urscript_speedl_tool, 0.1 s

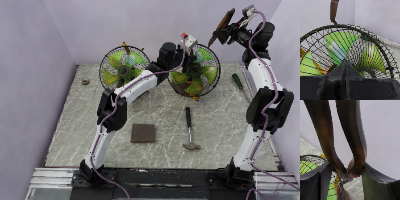R 312 499 740, -61 -10 78, 79 -1 62, 46. L 199 588 657, 84 6 54, 54 2 -84, 0. Camera 872, -2 82 57, 100 3 0

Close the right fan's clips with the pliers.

speedl(in_tool([-0.029, 0.005, 0.010, 0.00, -0.03, 0.04]), a=5) # right
rq_move(255) # right
speedl(in_tool([0.000, 0.000, 0.000, 0.00, 0.00, 0.00]), a=5) # left
rq_move(255) # left
